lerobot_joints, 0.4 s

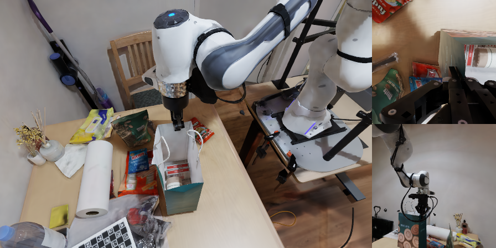R joints -5 11 9 -113 -2 124 10, 593 34 283, 0 -1 -100, 7 100 -1, 3. Camera 674 429 788, -17 -61 -77, -96 27 0
{"j1.pos": -5.2, "j2.pos": 10.5, "j3.pos": 8.9, "j4.pos": -112.7, "j5.pos": -2.0, "j6.pos": 123.6, "j7.pos": 9.7, "grip.pos": 4}

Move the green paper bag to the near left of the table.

{"j1.pos": -5.3, "j2.pos": 10.2, "j3.pos": 9.0, "j4.pos": -113.0, "j5.pos": -1.3, "j6.pos": 123.6, "j7.pos": 9.5, "grip.pos": 0}
